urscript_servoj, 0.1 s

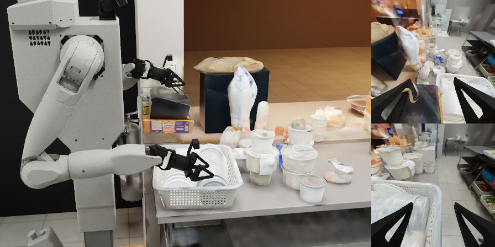R joints 31 -3 -2 125 -4 -25 0, 451 -238 184, 94 1 -35, 0 -100 -1, 88. L joints -19 32 -5 -154 55 47 -51, 405 215 420, 94 -1 -35, 1 -100 5, 89. Camera 152 -1744 936, 13 93 -34, 99 -14 0
servoj([0.5324, -0.0534, -0.0377, 2.1818, -0.0779, -0.4399, 0.0016]) # right
rq_move(7) # right
servoj([-0.3374, 0.5526, -0.0851, -2.6832, 0.9564, 0.8144, -0.8820]) # left
rq_move(2) # left

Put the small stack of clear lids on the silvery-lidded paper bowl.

servoj([0.5398, -0.0498, -0.0356, 2.1974, -0.0802, -0.4814, 0.0010]) # right
